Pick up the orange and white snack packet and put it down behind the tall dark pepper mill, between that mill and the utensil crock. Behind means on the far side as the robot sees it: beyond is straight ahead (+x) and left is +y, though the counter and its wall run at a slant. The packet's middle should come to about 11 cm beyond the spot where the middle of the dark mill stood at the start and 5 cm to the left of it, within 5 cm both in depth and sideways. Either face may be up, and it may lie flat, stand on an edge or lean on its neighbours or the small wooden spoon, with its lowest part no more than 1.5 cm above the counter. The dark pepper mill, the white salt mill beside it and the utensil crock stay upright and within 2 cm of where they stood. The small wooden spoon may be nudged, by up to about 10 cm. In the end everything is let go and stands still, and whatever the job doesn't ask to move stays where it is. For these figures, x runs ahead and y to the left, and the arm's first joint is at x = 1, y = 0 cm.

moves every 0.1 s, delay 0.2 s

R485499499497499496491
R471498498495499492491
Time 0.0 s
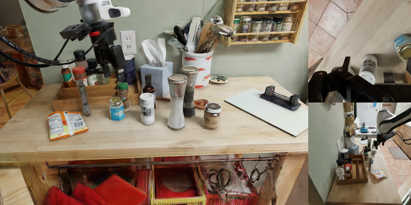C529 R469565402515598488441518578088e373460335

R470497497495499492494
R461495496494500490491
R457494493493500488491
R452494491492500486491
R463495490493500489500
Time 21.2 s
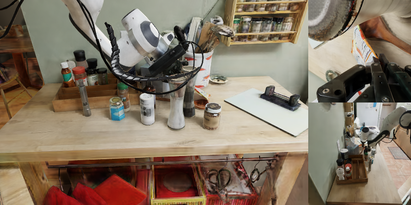C529 R533591448560580507420560497007e425488368

R499499500500499501529
R499499500500499501527
R500497500500499500519
R500495501500499500510
R500495501
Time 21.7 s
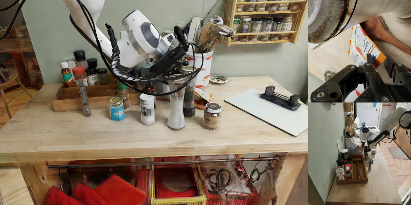C529 R533592448560580507420560497030e425488368

R500495500
R499496500
R499497499
R498498499
R499499498
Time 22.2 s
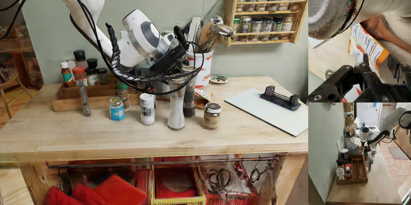C529 R533592448560580507420560496036e425488368

R498500498
R498500498
R494489497
R491478496
R488460494
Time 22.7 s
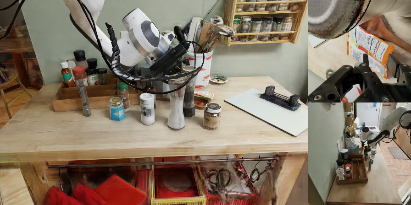C529 R533591448560580508420560496036e425487367

R486446491
R487435488
R489429485497502500500
R492433486497502501500
R496439487497502501500
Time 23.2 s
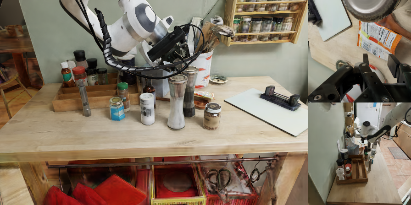C529 R531574449560579510421561496036e420481363

R497463489497502501500
R498483491497501501500
R499499494498501501500
R499506495498502502500
R500506496498502502500
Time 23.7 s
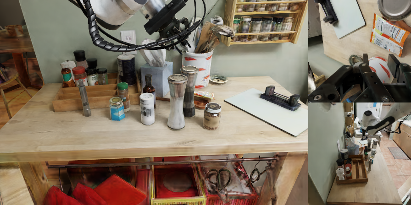C529 R530554447561579510421561496036e412474359

R500505497
R500503498
R501502499
R502501500
R502501501
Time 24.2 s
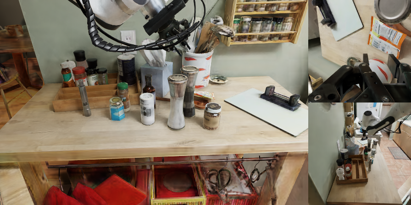C529 R530555445560580508420560496036e412474359

R502500502
R502500502
R502499502
R502499502
R502499501
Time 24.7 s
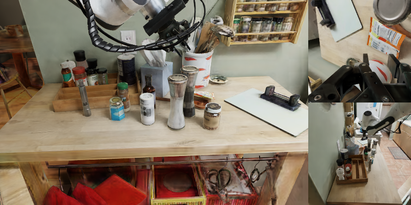C529 R530556445559580507420560496036e413474359

hold
hold
hold
hold
hold
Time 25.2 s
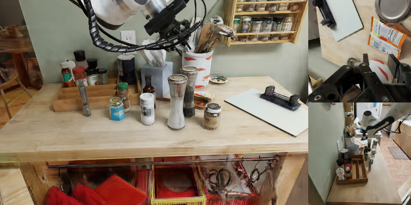C529 R530556446559580507420560496036e413475359

hold
hold
hold
hold
hold
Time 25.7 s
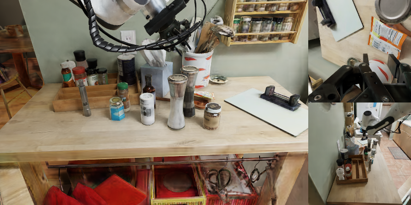C529 R530556446559580507420560496036e413475359

hold
hold
hold
hold
hold
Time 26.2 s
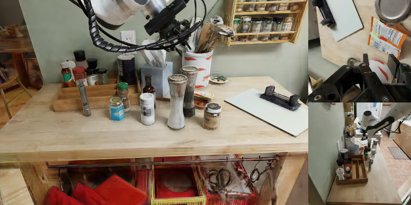C529 R530556446559580507420560496036e413475359

done
